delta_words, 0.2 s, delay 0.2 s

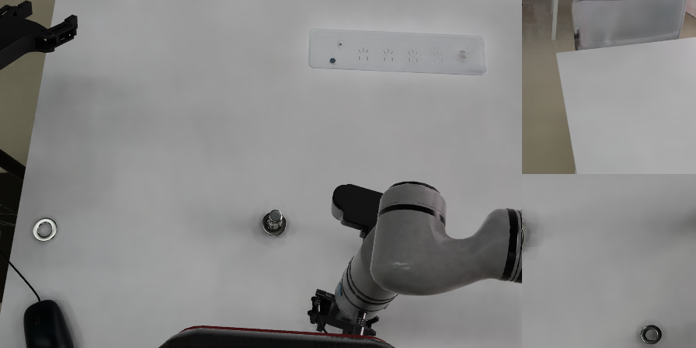R 102 765 5, -8 97 -23, 95 1 -30, 29. L -293 638 411, 26 58 77, 95 0 -32, 62. Camera 801, 0 96 28, 100 0 0

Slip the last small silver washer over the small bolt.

R right 5 down 6 away 13 tipaway 0 open 1
